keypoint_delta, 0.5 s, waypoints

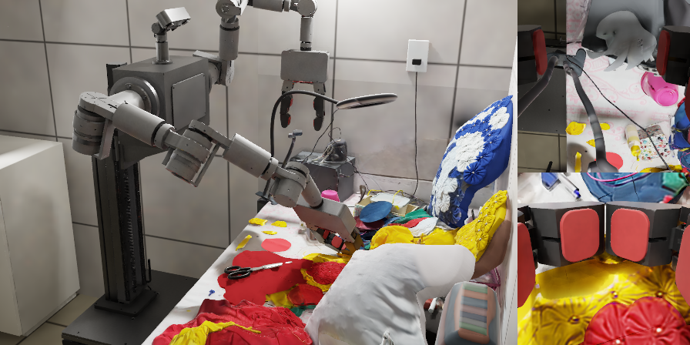R 277 872 1664, 40 78 48, 78 0 -63, 1. L 168 601 2187, -2 100 -3, 95 1 -31, 106. Camera 890, 0 34 94, 100 0 0

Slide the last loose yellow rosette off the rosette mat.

R500504502503500496496500502 L500500500500500500500500500
